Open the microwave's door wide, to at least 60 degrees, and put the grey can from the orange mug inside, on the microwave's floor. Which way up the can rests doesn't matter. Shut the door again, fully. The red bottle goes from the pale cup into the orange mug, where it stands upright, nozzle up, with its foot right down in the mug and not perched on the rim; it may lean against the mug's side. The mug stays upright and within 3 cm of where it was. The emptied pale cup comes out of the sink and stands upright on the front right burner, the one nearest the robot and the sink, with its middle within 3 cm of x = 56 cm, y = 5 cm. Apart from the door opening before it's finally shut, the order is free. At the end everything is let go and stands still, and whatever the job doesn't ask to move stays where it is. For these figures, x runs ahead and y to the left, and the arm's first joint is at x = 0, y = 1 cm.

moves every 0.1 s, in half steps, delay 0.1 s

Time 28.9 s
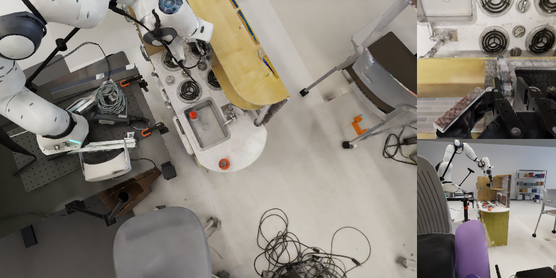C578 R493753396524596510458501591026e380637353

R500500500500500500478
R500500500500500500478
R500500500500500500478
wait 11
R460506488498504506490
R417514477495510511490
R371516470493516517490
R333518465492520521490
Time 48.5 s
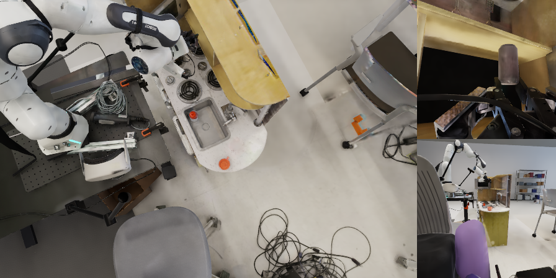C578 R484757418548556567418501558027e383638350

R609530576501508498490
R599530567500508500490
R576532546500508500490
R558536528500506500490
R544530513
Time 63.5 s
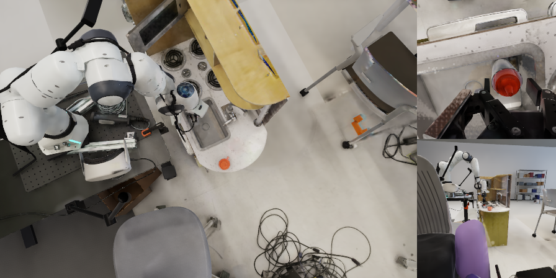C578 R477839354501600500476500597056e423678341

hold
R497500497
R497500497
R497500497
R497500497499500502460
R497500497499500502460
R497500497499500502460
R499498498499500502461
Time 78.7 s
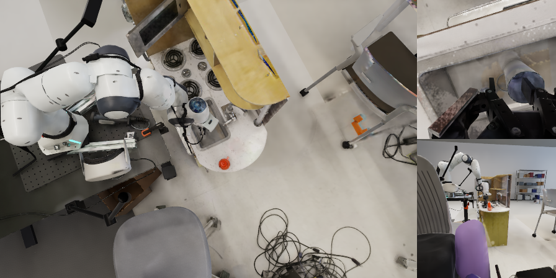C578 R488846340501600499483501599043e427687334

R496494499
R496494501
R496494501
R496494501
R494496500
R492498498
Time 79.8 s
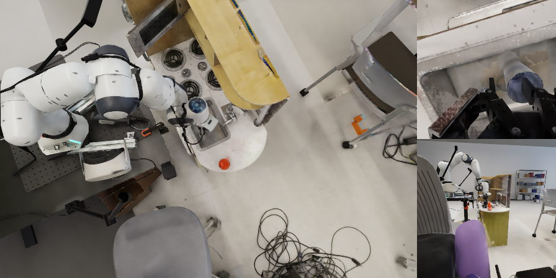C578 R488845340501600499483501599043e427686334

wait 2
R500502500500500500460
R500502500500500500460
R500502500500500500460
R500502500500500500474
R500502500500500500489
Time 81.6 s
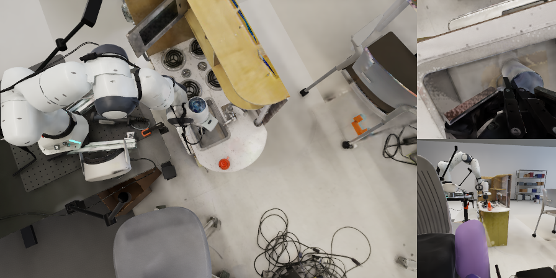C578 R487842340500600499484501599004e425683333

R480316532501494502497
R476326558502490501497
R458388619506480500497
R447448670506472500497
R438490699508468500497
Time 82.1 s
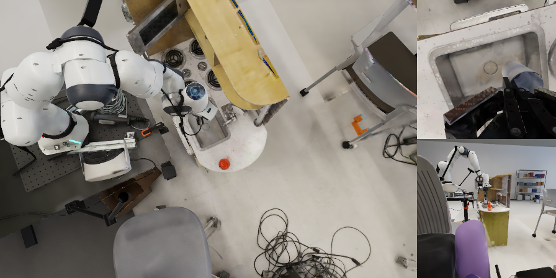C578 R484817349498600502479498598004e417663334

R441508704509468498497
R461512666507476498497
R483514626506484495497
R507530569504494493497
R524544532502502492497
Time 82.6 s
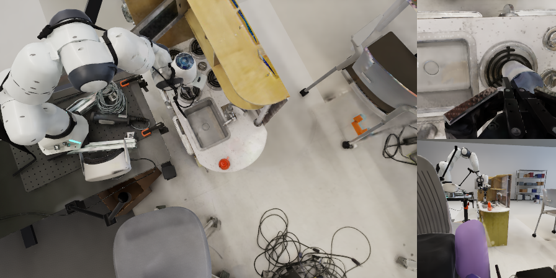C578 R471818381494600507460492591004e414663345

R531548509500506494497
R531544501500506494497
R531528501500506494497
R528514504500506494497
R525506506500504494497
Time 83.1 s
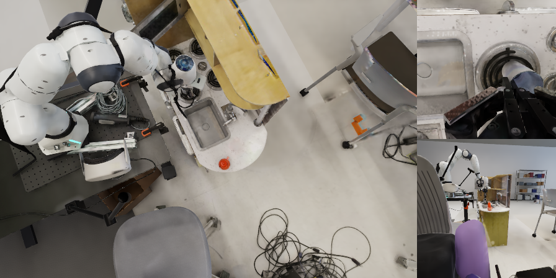C578 R471824382494600507460491591004e416667346

R525506507500504494497
R525506507500504494497
R525506507500504494497
R525506507500504494497
R521506506499504496497
R515506505
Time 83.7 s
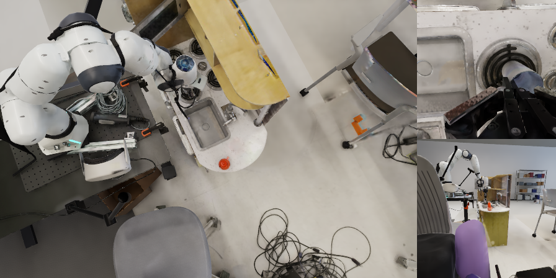C578 R473824382496600507461492592004e416668346

R508506502
R504506501
R500506500
R500506500
R498506499
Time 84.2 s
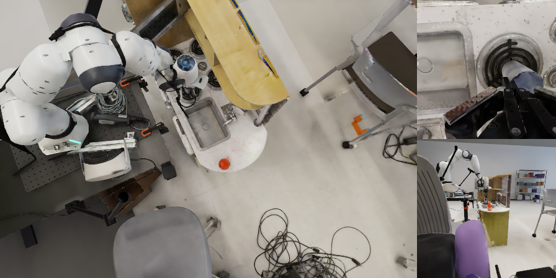C578 R475824382497600507462492592004e417669346

R498506499
R498506499
R498506499
R498506499
R498506499
R498506499
R498506499500500500537
R498506499500500500537
R498506499500500500537
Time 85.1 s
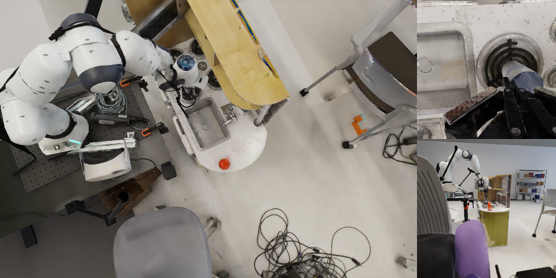C578 R475824382497600507462492592010e417669347

R500502500501500498524
R503492503501500498511
R503486503
R501484502
R498486499
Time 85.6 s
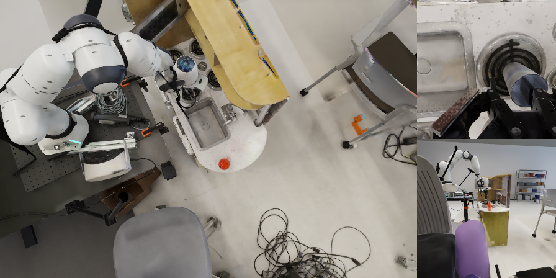C578 R475826383497600507462492592040e417670347

R497488497
R495490496
R493492496
R491494495
R485454493497498503500
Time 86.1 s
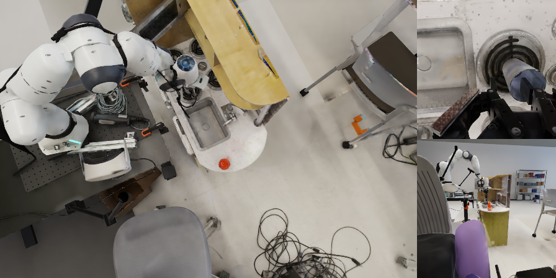C578 R476825383498600508461492592040e417669347

R481414492
R478360498497488503500
R473318500497478503500
R461300511496446499495
R452298521497418497495
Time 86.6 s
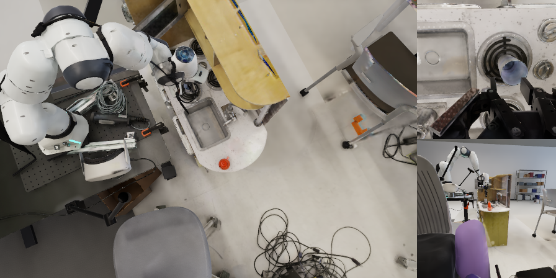C578 R474808383497600505456494590040e409657345

R448306528497398495489
R450314529495390494493
R455320532497388495487
R457322537497390495493
R449324558499390496487
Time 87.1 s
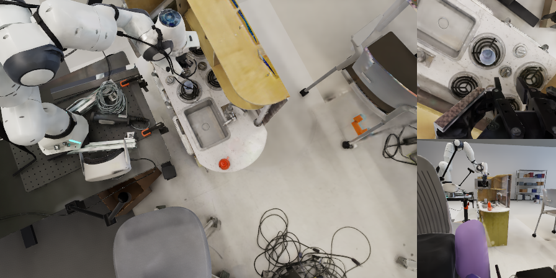C578 R466771390498600500413499549026e387637338

R440326576501392496494
R424330600502394499487
R414332618506396502493
R407350629506400502487
R403368636505404504494
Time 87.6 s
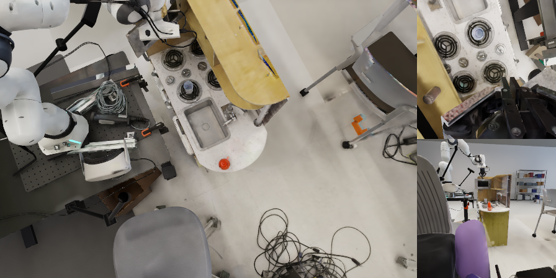C578 R452739404502600497401502485009e367628335

R400426633501422502492
R399478628499438502500
R415520610498458501500
R434542589496470499500
R470536558499484502500
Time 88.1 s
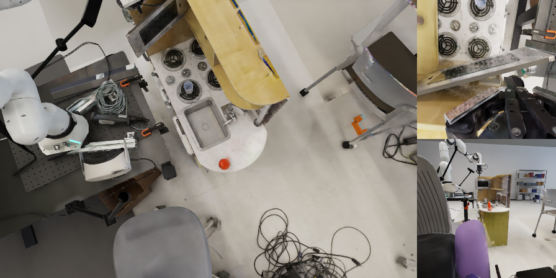C578 R432728424506600495415502447001e358626337

R499524539503494503500
R517512528506498502500
R522504525506498502500
R519502527506498500500
R519502529508498502500
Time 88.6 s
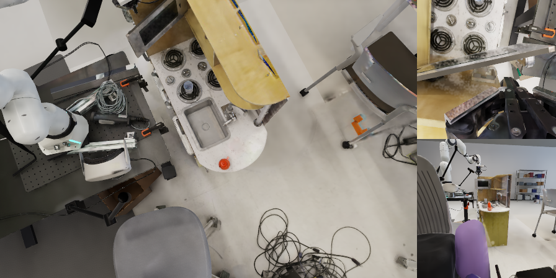C578 R428732426506600492417500444001e359627338

R519502529508498502500
R517502528508498502500
R515502525506496502500
R510500522
R506500514
R502498509
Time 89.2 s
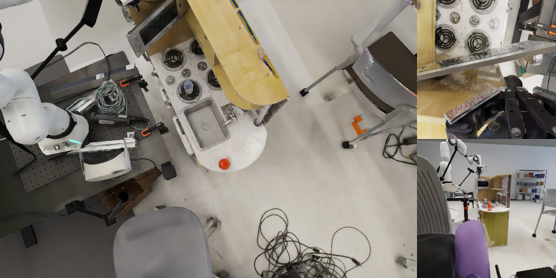C578 R430732429505600495417502444001e361627339

hold
R497496497
R497498495
R497498495
R498498493
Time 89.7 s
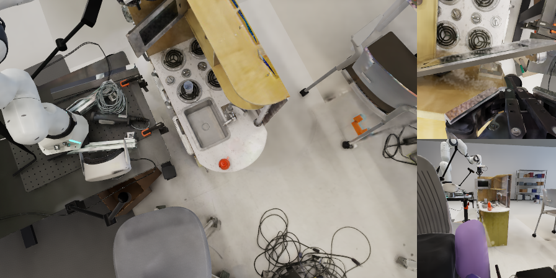C578 R430732430505600496418502443001e363628340

R498498493
R498498493
R497498495
R497498495
R495534494
R493570494
R502588488498498499500
R510596486497496497500
R533562474495490496500
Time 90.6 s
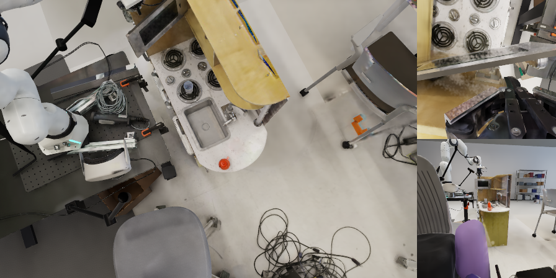C578 R430739428505600494419501441001e364628340

R553528464491484495500
R569506452489468497500
R580500441484452497500
R593506434482440497500
R602512432481434492500
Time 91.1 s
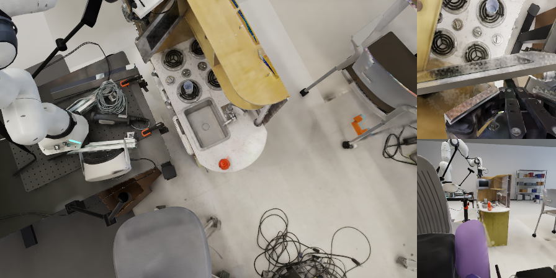C578 R439744419510599489432499426001e367629340

R611518442489434486500
R616522455497434482500
R621522474508438479500
R622520484515440479500
R626512496519444479500
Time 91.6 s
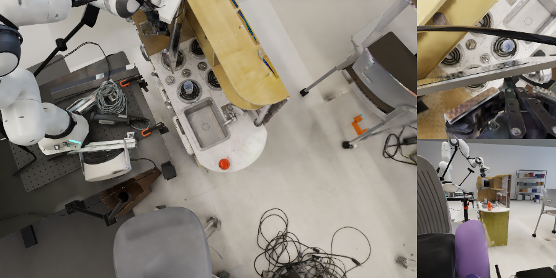C578 R460745409525597492468500405001e371629338

R630506506521448479500
R625506515518454482500
R617508520512460487500
R590510527508470494500
R568514531506478500500
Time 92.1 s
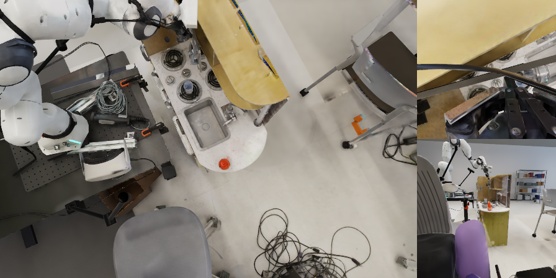C578 R482744407536593510500511401001e378631335

R545516532506486502500
R530514532505492504500
R524514530505494504500
R523512528505494506500
R516514524505496506500
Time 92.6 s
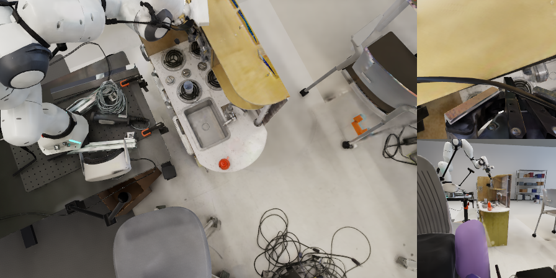C578 R490744409536592514509511401001e385634335

R507518519505496506500
R507516517505498506500
R507514517505500506500
R507512517505500506500
R507512517505500504500
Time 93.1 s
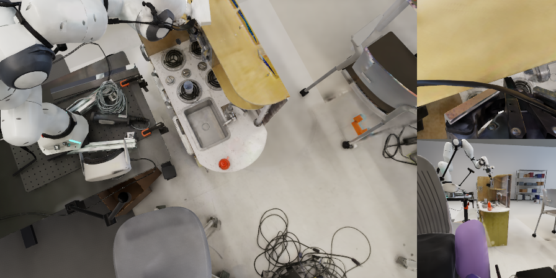C578 R490745409535593514511511401001e386635335

R507512517505500504500
R507512517505502504500
R507510517505502504500
R509508513
R509502511
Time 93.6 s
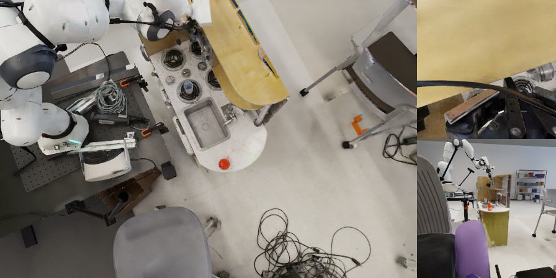C578 R490746410533593515510512401001e387636336

R510498509
R510496507
R510496507
R510496507
R510494507
R510496507
R510496507
R510496507
R510496507
R482490490500500500500
R454484474499500502500
R431460452496500507528
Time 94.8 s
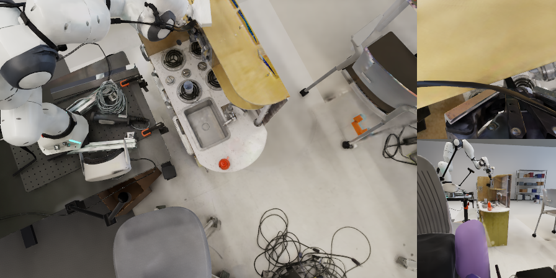C578 R489747411532593516510513401001e386635335

R411438429493502510528
R417424423488502511540
R428418426487502509540
R450444445488500505540
R465476462492500500540
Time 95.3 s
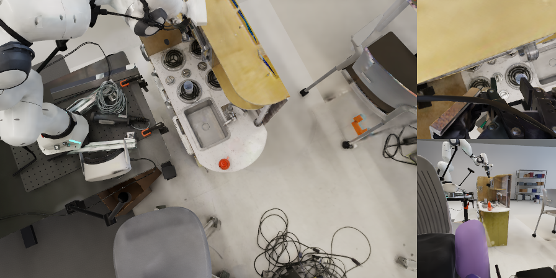C578 R482736405526595516510514401046e377631333

R473500473494502500536
R474512475496502501524
R478510477496502501511
R480508477
R482506478
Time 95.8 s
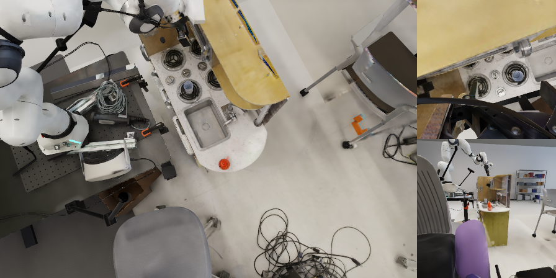C578 R480734404526596515511512401088e373629333

R482506478
R483502480
R486496485
R491492489
R495492494
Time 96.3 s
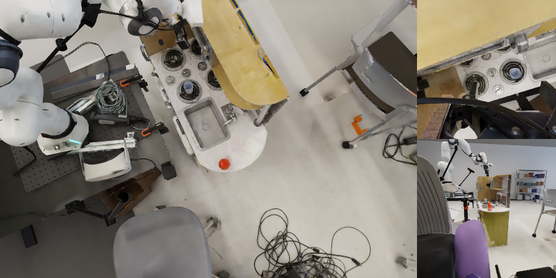C578 R478735402525596513510511401088e372629333

R499494498
hold
R503502503
R505504504
R505504504
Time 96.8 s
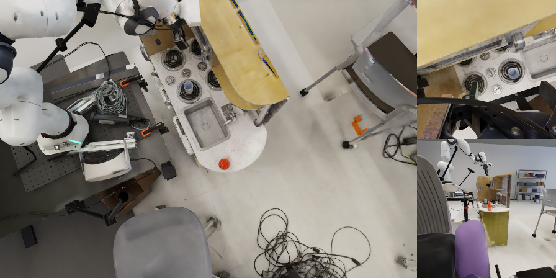C578 R477734401526596513510510401088e370628333

R503504503
R503504503
R503504503
R503504503
R503504503
R503504503
R503504503
R503502503
R503500503
R503498503
R503496503
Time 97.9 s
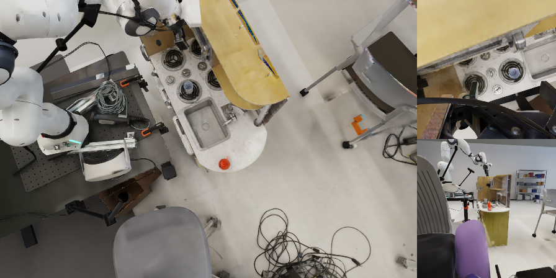C578 R478735401526596513510511401088e370628333

R503496503
hold
hold
hold
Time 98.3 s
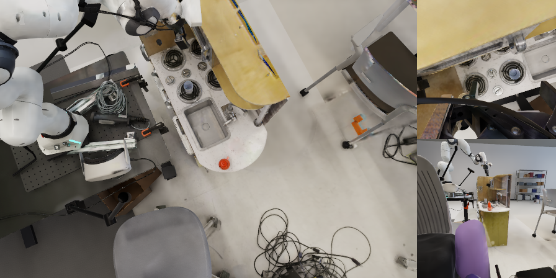C578 R478734401526596513510511401088e371628333

done
